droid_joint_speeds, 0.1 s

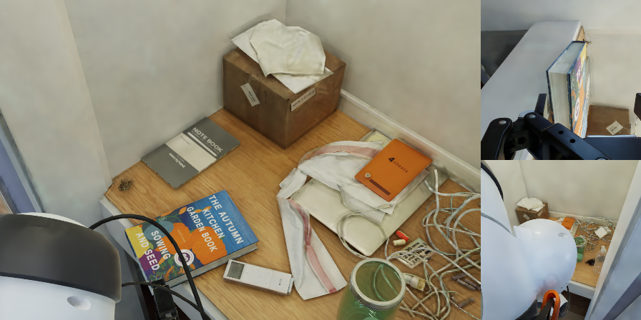R joints -73 32 36 -158 62 127 -81, 298 81 67, 23 92 -31, 11 29 95, 87. Camera 169 -361 915, 38 56 -74, 83 -56 0

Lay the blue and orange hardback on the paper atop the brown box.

[-0.07, 0.42, -0.17, 0.15, -0.01, 0.00, -0.27, 0.01]
